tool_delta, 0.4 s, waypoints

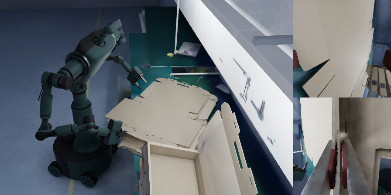R -139 1203 1358, 63 53 56, -28 83 -48, 4. L -28 1181 1906, 66 53 -54, 41 -85 -34, 86. Camera 1277, 0 56 83, 100 0 0

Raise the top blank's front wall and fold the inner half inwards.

R480506488498505503496 L500500500
